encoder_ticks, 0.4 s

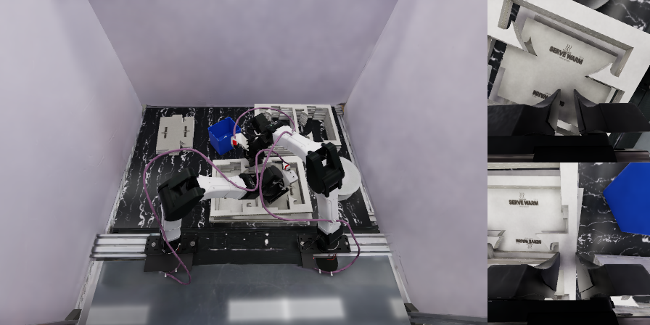R joints 33 118 96 -50 -31 -54, 349 -10 86, -5 57 -82, 100 5 -3, 34. L joints -65 108 67 -5 0 1, 198 -119 64, 30 -63 -71, -90 -43 0, 30. Camera -191 35 956, 52 -2 -85, 0 -100 2
2419,3395,3140,1475,1696,1432,34,1304,3273,2813,1987,2047,2055,30

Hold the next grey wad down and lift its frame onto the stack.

2421,3390,3155,1457,1700,1455,0,1304,3272,2807,1975,2045,2056,30
